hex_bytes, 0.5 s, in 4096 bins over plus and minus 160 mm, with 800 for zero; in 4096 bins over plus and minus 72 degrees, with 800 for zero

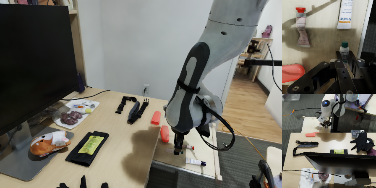R 183 548 547, 3 100 1, -23 1 -97, 16. Camera 526, 2 46 89, 100 -5 0

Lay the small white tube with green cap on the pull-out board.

8017F48867FF800804FF6
